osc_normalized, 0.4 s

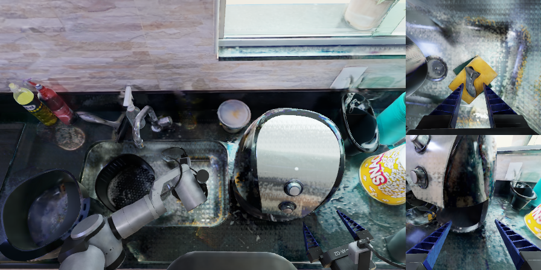R 249 -310 290, 93 29 -25, 30 -96 1, 103. L 393 70 52, 26 3 -96, 15 -99 1, 48. Camera 139 -2 1027, 45 2 -89, 0 -100 -3

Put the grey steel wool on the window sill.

[0.000, 0.000, 0.000, 0.000, 0.000, 0.000, -1.00, 0.003, 0.001, -0.012, 0.000, 0.007, 0.001, 1.00]
